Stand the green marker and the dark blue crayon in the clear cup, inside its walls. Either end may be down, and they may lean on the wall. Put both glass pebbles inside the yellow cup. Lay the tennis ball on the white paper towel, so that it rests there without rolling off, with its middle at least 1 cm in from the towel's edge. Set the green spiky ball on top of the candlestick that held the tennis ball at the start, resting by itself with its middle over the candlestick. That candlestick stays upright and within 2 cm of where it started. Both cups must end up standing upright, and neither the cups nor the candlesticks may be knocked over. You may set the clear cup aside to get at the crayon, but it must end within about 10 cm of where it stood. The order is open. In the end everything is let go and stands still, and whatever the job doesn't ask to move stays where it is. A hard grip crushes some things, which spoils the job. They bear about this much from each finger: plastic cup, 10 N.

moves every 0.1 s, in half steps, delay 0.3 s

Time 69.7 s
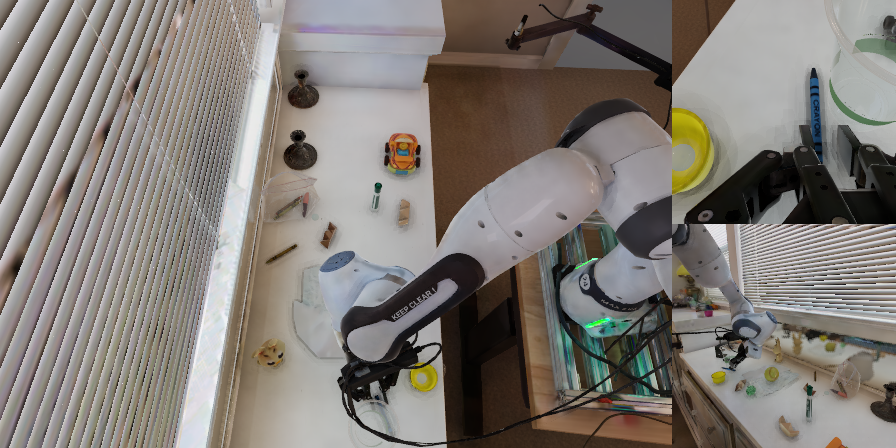C563 R527742267524575439407500463025e599613324

R506498500503502500478
R504494498503500500488
R503492500501500499493
R503492503501500501493
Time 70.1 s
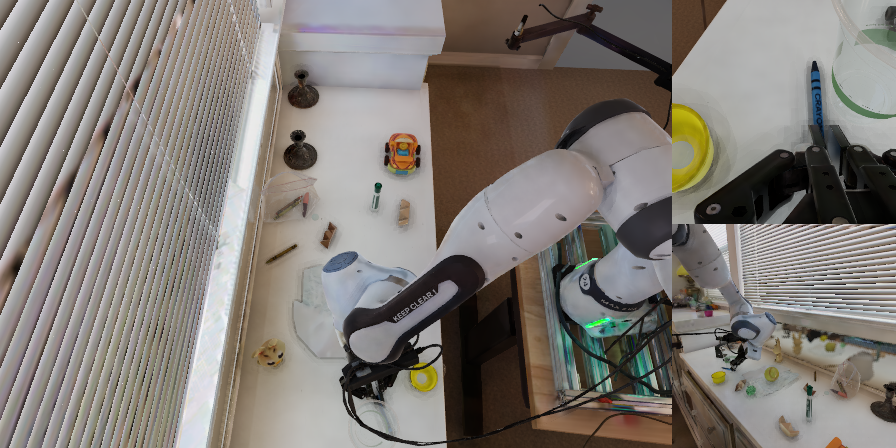C563 R527744267523576440407500464006e599613324

R502494504501500501493
R502494504
R503496503
hold
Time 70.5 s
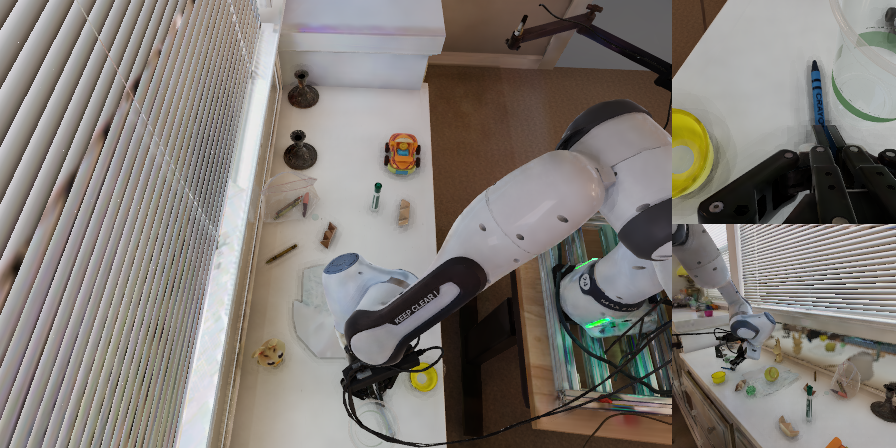C563 R528743267523577440407500464006e599612324

hold
R503478517
R506452531
R511428544
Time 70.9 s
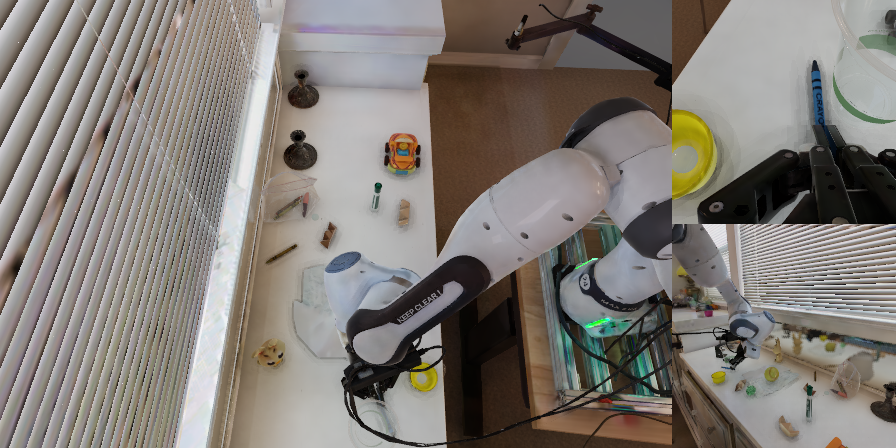C563 R528743267523577440407500464006e601611324

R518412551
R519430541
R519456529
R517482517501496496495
